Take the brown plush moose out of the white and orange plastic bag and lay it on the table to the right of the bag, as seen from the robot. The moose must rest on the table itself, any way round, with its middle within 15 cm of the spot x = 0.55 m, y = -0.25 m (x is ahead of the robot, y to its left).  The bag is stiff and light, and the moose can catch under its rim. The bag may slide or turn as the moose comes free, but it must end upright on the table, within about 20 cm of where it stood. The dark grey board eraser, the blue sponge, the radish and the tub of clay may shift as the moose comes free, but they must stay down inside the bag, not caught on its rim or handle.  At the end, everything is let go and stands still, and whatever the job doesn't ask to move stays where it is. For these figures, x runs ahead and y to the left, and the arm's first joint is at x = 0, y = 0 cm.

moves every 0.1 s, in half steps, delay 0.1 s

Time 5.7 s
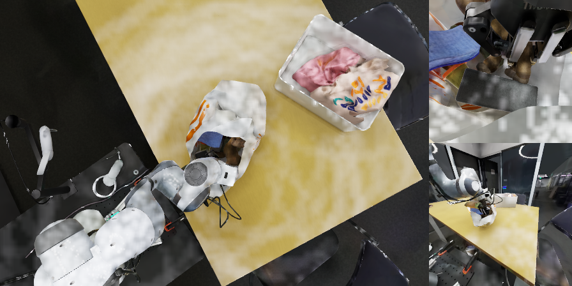C586 R510824250525597507452506588026e426685195

hold
hold
R498498497
R496500498
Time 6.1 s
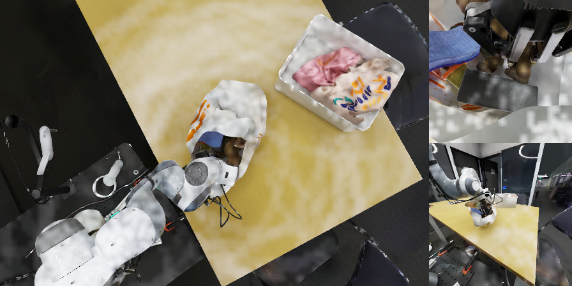C586 R511823250525597507452506588026e426685195

R496500498
R496500498
hold
hold
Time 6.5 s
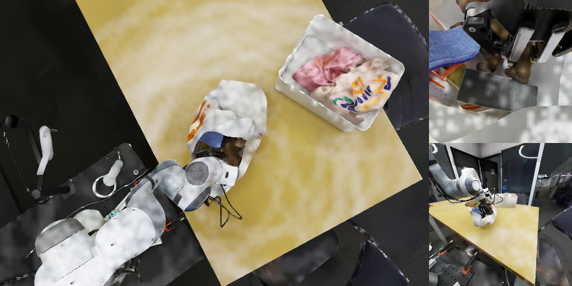C586 R511823250524597506452507587026e426685195

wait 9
R494488501494494499490
R491478501486490500490
R488464500478482499490
R491452501471476499490
R493444497468472498490
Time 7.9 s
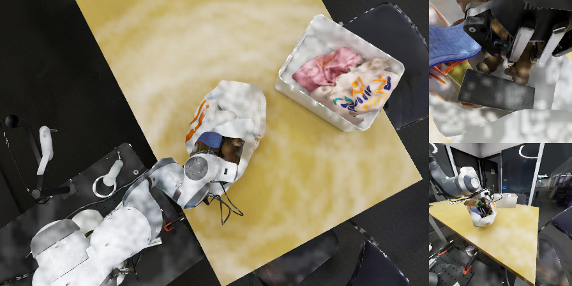C586 R508821249523597500447512584026e424685194

R495442492467468500490
R499444487469466500490
R502446480471466502490
R507444477473464505490
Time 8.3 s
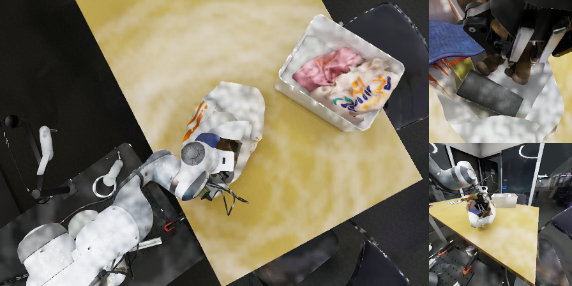C586 R506814249522597488435523572026e418684193

R510442475473464510490
R517436478478462514490
R521432480482464521490
R523430481486466527490
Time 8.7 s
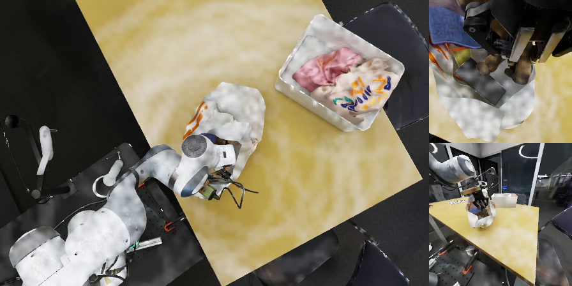C586 R506806245519596479421527555026e415684191

R524430478489468531490
R524428471491474534490
R522426463493478538490
R520424445492486540490
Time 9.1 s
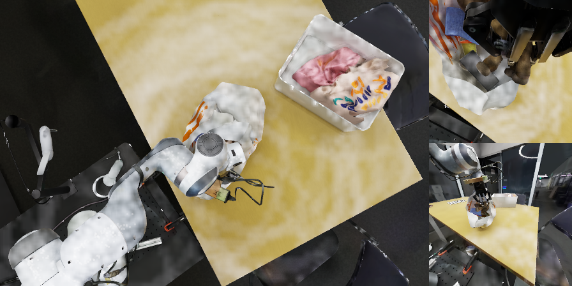C586 R506795240506596474410516540026e415683190

R520422431490494541490
R526424418489500540490
R534428411490504537490
R537456439493504526490
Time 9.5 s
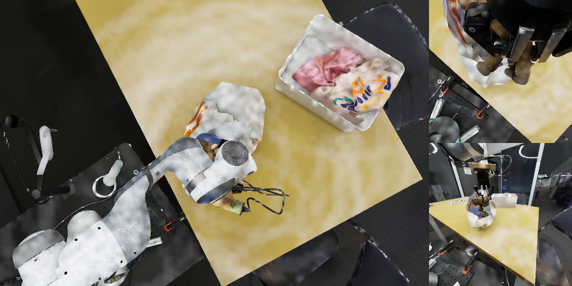C586 R505781229487594469406498535026e416684189

R536482468497504514490
R532502492496504505490
R526510500
R524508501
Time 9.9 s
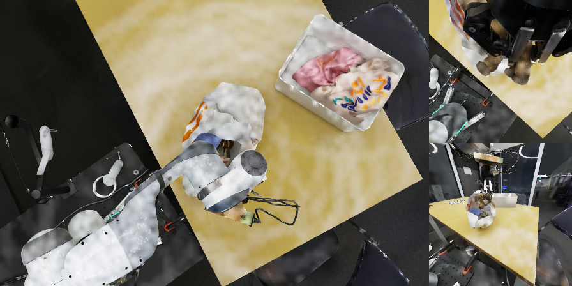C586 R507777223479592467407491536026e419684190

R524506501
R521504499
R517504497
R511502495
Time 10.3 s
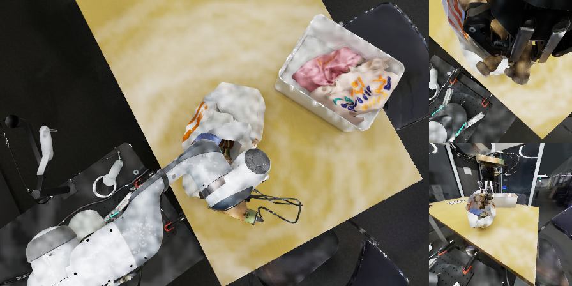C586 R509777224478592467407491536026e421684191

R506500494
R501498494
R500498496
hold
